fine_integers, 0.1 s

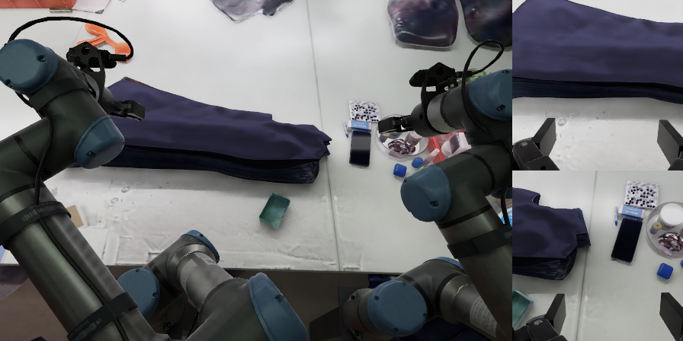R 383 -307 406, 48 7 -87, 14 -99 -1, 82. L 366 361 433, 47 1 -88, -2 -100 -2, 88. Camera -110 28 1009, 51 1 -86, 4 -100 1
38305,-30719,40580,-29933,-2068,-7747,8210,36647,36134,43253,-30368,317,-7544,8760

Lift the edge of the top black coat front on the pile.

38798,-23821,37202,-29013,-4666,-7810,7364,36647,36134,43253,-30367,317,-7544,8760
